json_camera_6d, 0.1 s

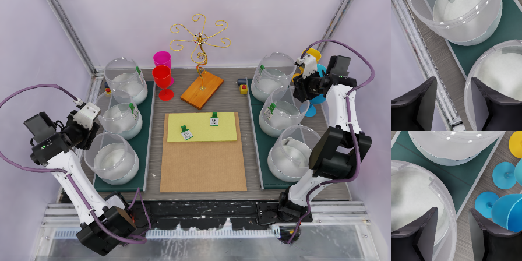R 414 -155 950, -26 -24 94, 85 -51 11, 40. L -370 2 821, 17 -38 91, 84 54 7, 41. Camera 955, -2 -49 -87
{"right": {"position": [0.414, -0.155, 0.950], "rotation": [-0.453, -0.826, -0.334, 0.853, -0.511, 0.106], "gripper": 0.040}, "left": {"position": [-0.370, 0.002, 0.821], "rotation": [0.519, -0.748, -0.415, 0.838, 0.541, 0.072], "gripper": 0.041}}

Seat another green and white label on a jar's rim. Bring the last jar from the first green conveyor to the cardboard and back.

{"right": {"position": [0.404, -0.185, 0.896], "rotation": [-0.502, -0.754, -0.424, 0.826, -0.563, 0.024], "gripper": 0.040}, "left": {"position": [-0.370, 0.002, 0.821], "rotation": [0.519, -0.747, -0.415, 0.837, 0.542, 0.072], "gripper": 0.040}}
